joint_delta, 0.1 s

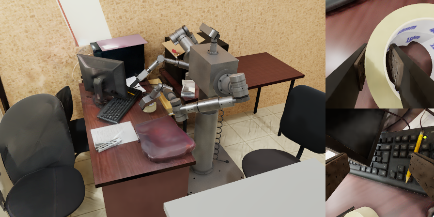R joints 62 -121 -61 -132 35 58 6, 365 -450 133, 77 -1 -64, -36 -83 -43, 78. L joints 8 119 -8 -59 -49 46 -47, 328 -285 28, 23 -50 -83, -91 -42 0, 24. Camera 815 1476 1264, -28 -78 -56, -94 34 0

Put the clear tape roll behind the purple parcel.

L492490488481497516499476
